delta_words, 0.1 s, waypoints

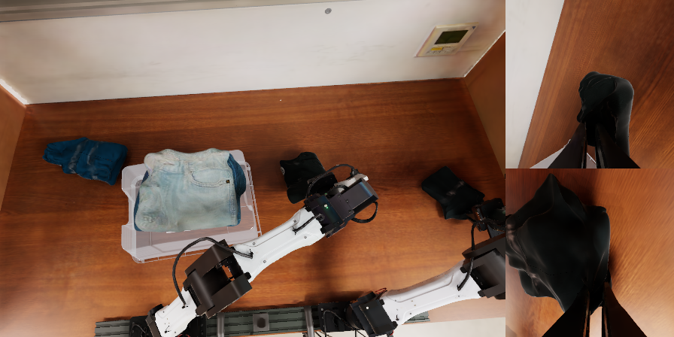R 635 915 226, -14 91 38, 37 41 -83, 11. L 180 792 297, 6 66 75, 42 66 -62, 9. Camera 955, -1 92 38, 100 1 0

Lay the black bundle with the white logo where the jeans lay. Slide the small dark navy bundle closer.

R left 12 down 19 near 2 tipnear 3 ccw 2 tipleft 1 close 11 L left 10 up 60 away 15 tipaway 5 ccw 4 tipright 4 close 9
